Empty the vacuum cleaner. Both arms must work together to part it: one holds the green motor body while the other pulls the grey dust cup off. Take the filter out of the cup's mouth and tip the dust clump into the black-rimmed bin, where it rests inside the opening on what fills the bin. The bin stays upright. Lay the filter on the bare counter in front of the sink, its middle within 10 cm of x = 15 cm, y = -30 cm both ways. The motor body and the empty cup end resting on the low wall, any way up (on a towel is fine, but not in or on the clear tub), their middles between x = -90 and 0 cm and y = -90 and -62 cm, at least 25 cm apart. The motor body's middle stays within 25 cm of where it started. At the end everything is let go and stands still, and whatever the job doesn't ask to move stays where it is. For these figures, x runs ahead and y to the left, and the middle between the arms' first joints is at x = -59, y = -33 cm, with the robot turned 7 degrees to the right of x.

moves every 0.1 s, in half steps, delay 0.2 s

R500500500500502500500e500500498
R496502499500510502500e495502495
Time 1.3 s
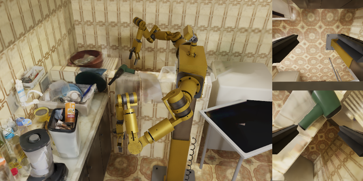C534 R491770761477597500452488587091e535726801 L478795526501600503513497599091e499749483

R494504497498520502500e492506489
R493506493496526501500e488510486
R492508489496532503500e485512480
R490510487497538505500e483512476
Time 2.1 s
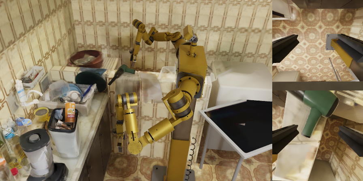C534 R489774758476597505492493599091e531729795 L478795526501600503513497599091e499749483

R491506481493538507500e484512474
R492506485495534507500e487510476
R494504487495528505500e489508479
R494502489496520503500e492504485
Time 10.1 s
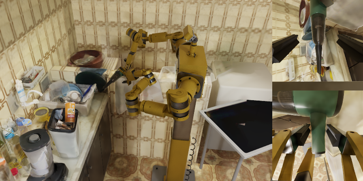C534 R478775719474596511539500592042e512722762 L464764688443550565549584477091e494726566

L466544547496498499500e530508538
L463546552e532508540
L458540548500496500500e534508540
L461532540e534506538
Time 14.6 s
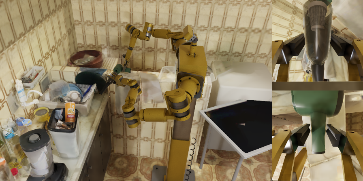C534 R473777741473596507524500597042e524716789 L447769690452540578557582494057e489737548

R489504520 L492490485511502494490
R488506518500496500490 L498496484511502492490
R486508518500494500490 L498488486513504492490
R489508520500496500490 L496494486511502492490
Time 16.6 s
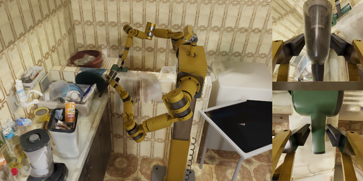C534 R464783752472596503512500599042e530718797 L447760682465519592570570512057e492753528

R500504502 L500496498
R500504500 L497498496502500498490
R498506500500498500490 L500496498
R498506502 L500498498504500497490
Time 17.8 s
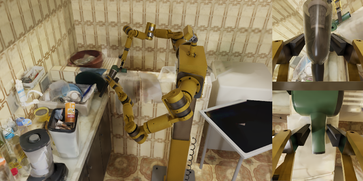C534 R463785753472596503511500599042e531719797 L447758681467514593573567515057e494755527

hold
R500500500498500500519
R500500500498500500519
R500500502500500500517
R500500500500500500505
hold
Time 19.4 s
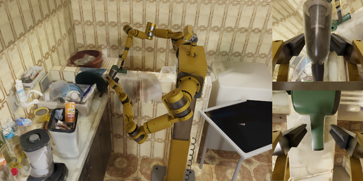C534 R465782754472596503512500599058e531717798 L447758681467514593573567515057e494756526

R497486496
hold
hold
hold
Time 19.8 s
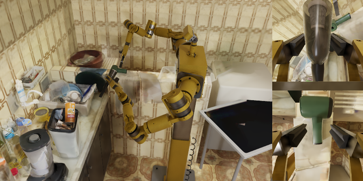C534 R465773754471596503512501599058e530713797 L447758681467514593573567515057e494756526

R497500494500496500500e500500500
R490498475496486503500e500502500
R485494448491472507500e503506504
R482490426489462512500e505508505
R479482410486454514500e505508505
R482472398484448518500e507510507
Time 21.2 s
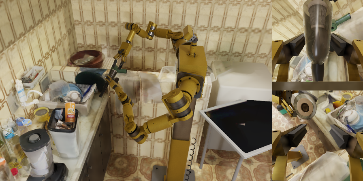C534 R458747697458569441422506562058e532718799 L447758681467514593573567515057e494756526

R503476479495490511500e505504503
R501492494e500500500
hold
hold
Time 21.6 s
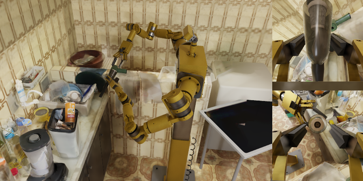C534 R459741692458562434416501554058e533719799 L447758681467514593573567515057e494756526

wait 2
R492512487e493508491
R478534461e480522472
R479538452e477524469
R494520473e488514484
R501504492
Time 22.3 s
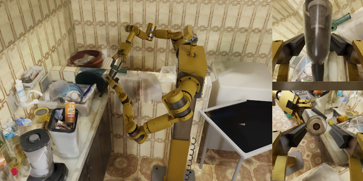C534 R456745687457562434416500555058e531721797 L447758681467514593573567515057e494756526

hold
hold
hold
R500502500500500500460
R500500500500500500460
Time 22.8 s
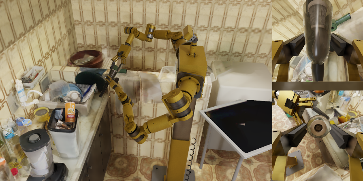C534 R456746685458562434416500554058e529722795 L447758681467514593573567515057e494756526

R502500500500500500460
R500500500500500500464
R500500500500500500464
R500500500500500500464
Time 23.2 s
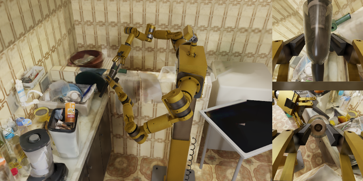C534 R456747685458562434416501554038e530722796 L447758681467514593573567515057e494756526

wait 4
R513476524e513488518
R542434569e539462551
R547428578e548458558
R517462548e528478530
R500492516
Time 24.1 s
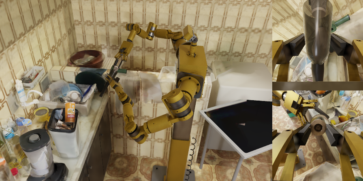C534 R462739693459562433416502554037e533719800 L448757682468514594573567515057e494756527

hold
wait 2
L492492497501498504490e502504502
L466470489501492510490e503504504
L432440475500482518490e501502508
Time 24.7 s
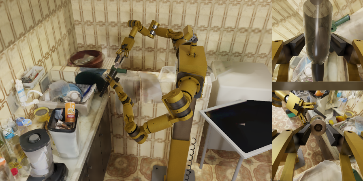C534 R463736697458562434416501554037e536716803 L447757681468514594573567515057e494756527

L401410459500474526490e502500514
L378388436500466530490e502502518
L358376407498458531490e503502520
L349376374496450529490e503502524
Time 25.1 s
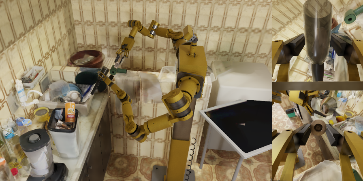C534 R463736697458562434416501554037e536716803 L424741670447507585554579528057e495757528

L348384337495444523490e504504526
L354404304490440516490e506504527
L368436280489438506490e506504529
L390470261489438495490e508506529
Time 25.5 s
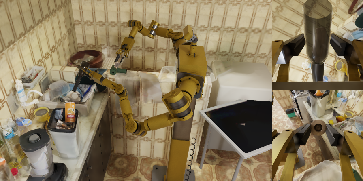C534 R463736697458562434416501554037e536716803 L394720641420499560527589537057e495757532

L420508261488442486490e508506529
L450546269487448478490e510506529
L477572289488454471490e510508529
L499590316490460469490e510506527
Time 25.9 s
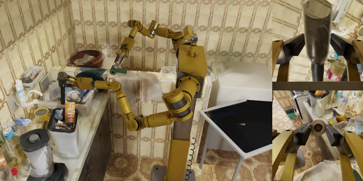C534 R463736697458562434416501554037e536716803 L373717588402509517514593535057e497758538

L516592354492470469490e510506525
L525586390496476470490e509504521
L526566424499484478490e506502515
L517538459498492488490e505504507
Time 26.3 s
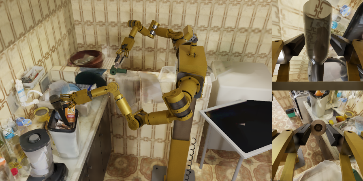C534 R463736697458562434416501554037e536716803 L373735550406531488526591533057e499760543

L506516487e503502504
hold
hold
hold
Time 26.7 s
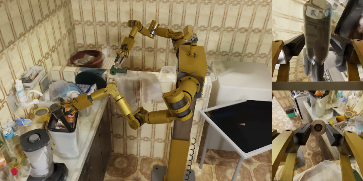C534 R463736697458562434416501554037e536716803 L376742542409538482531589534057e499760545

hold
R487502496498502498490e495504497
R457514480493508495490e483512482
R422532458486518490490e466522462
R394556438484526486490e454532442
R376588422484530484490e445538423
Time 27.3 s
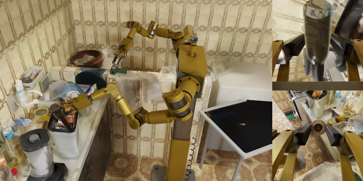C534 R456737694455560434419505559037e533717800 L376742542409538482531589534057e499760545

R372620411488530486490e442542405
R378648404494530487490e444544391
R398664393499526492490e448544376
R425666385504520499490e460542370
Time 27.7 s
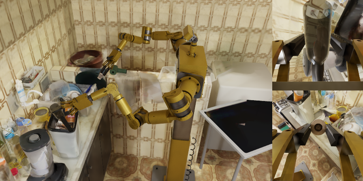C534 R427758680445559440438519576037e523725784 L376742542409538482531589534057e499760545

R448658386509514507490e472538369
R474636383512506511490e482532369
R492612384512498516490e491526378
R508582386510492517490e499520393
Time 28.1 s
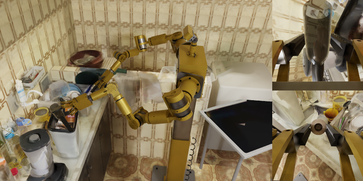C534 R409795657434559453451513586038e515733756 L376742542409538482531589534057e499760545

R518556399508490515490e506514410
R518536423506490513490e507508434
R515520449503492508490e505504461
R509506477e502502484
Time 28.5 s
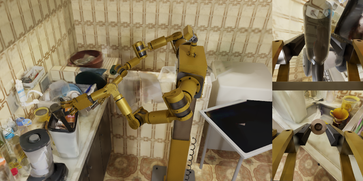C534 R410808638430553453445501584038e515737737 L376742542409538482531589534057e499760545

R503500494
hold
hold
hold
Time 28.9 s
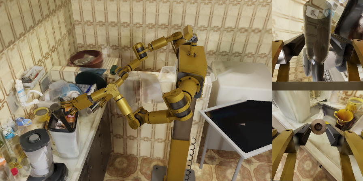C534 R411809635430553452444500583038e516738733 L376742542409538482531589534057e499760545

R496510503e503506494
R487532506498506502490e509518479
R482564513496510503490e519530461
R492588515498508500490e526538452
R505600522502510500490e529538449
R518590514502506498490e528532456
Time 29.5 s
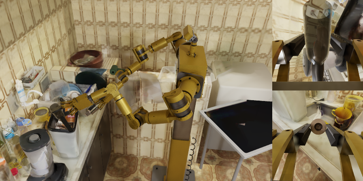C534 R407817638427550455448501585038e518741729 L376742542409538482531589534057e499760545

R519562505e518520471
R508524503e509508489
R504506499
hold
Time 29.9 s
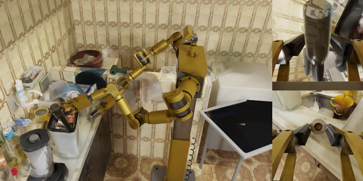C534 R409832641425551458451500587038e522747721 L376742542409538482531589534057e499760545

hold
hold
R500500500500502500522 L500500500485506496490
R500500500500502500522 L500500500471514494490
R500500498500500500520 L497498496467514495490
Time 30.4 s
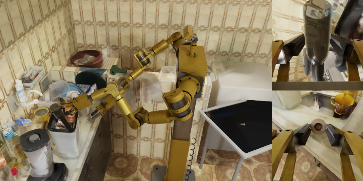C534 R409832641425551458451500587039e522747721 L376742543409538482533590529057e499760544

R500500500500500500506 L499498494467512495490
L500498498469514494490
L500498498469514494490
R505490503 L499498496467512495490
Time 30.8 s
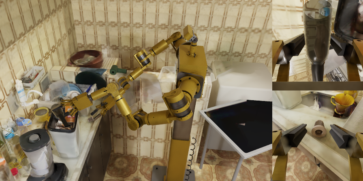C534 R410833640425551458451500587058e522748721 L376742544409538483538592505057e498760541

R509480505 L499500496467512495490
R503474508 L499500496467514495490
R501474506498500502500 L499498496467514495490
R499474506e504514526 L499498496469512494490
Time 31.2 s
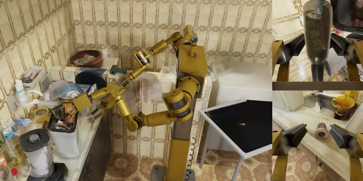C534 R411829640426551457451501587058e522750726 L376742544409538483541587473057e497759537

R501474504498502502500 L499500496469512494490
R497478506 L500498498467514495490
R498476500499500504500 L500500498467514493490
R494472503 L498498502467514495490
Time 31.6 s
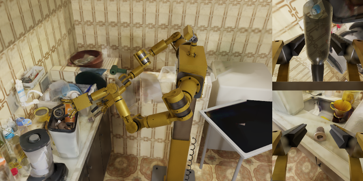C534 R412824640425550458451501587058e522751731 L376742544409538483542577451057e495758533

R496472501499502504500 L497496506467514495490
R492472503 L497500510469512494490
R494474499e493490507 L498498514471512494490
R494484501 L499498508481508497490
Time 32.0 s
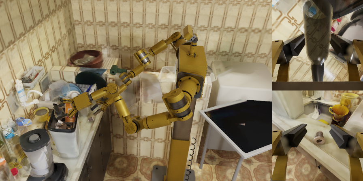C534 R411819640423548458452501588058e522752733 L376742545409538483538559429057e494757530

R494482501499502504500 L499496508484506498490
R494480501 L498500512477510495490
R494482499 L498498512479508497490
R494484501498500502500 L499498508481506497490
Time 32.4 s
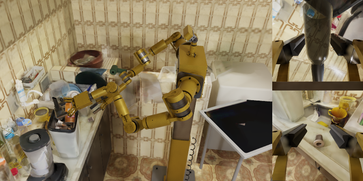C534 R410815640422546458453501588058e522751734 L376742549409539484533543416057e493755529

R494484501 L499500510481508497490
R494486503500502502500 L497498508484508498490
R494486501 L497500506486506498490
R496488499498500502500 L499498506488504498490
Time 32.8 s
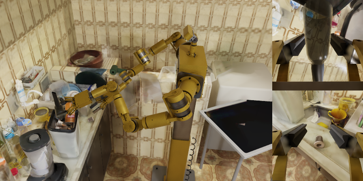C534 R410813640422546458453501588058e522751734 L376742551409538483530531410057e492753529

R496488501 L499498506488504498490
R496492501 L499498504490506497490
R494490501500502502500 L500498502490504497490
R496490501 L500498502492504499490
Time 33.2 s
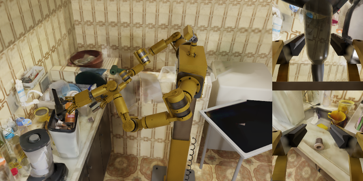C534 R409811640421545458453501588058e522751735 L375742552409538483526521406057e491752529

R498494500 L499498504492504499490
R496494501 L498500500494502499490
R496494501 L500500500496502499490
R496492501498500502500 L500500500494502499490
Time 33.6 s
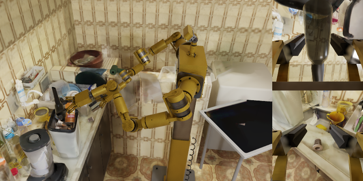C534 R408810640421544459454500589058e521751734 L375742553409538483524514404057e490751528

R498494500 L500500500494502499490
R498496502 L500498500494502499490
R496494503 L498498500494502499490
R496494501 L498500500494502499490
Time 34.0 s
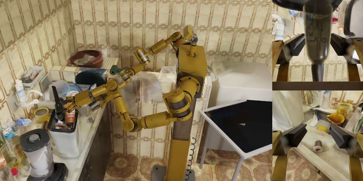C534 R408808640420543458454501589058e521750734 L375742553409538483522509403057e490751528

R496494501 L500498500494502499490
R498494500500502502500 L500498500494502499490
R496492503 L500498500494504501490
R498494500 L500500500494504499490
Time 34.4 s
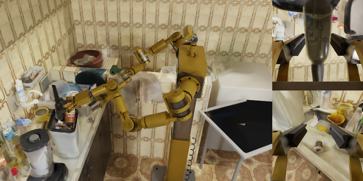C534 R408808640420543458454501589058e521750734 L375742554409539483520505402057e490750528

R496494501
R498496500
hold
hold
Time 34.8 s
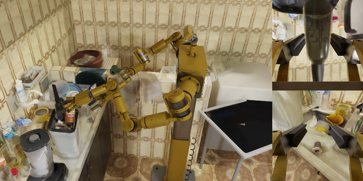C534 R407807640420543459455500589058e521750735 L375743554409539484518502402057e490750527

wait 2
R477480525499502504500e494492515
R420428596500510512500e476462548
R356358688501522522500e460420588
R321286769500530530500e458382621
R390352679501520520500e477422580
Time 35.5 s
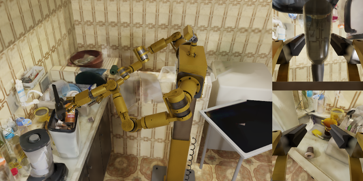C534 R397797652416538462459499591058e519745741 L375742554409539484518502402057e490750527

R404326709499524522500e492414586
R398256785492532529500e505380621
R432328711497524521500e508418584
R466340689495522519500e520430574
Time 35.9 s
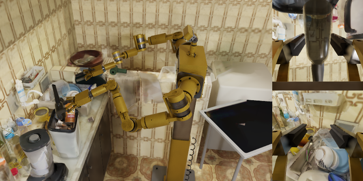C534 R371759698405522478477496597058e514726760 L375742554409539484518502402057e490750527

R479324709489524520500e530424583
R488358677494520517500e529440567
R499438579497508508500e514474528
R500486514
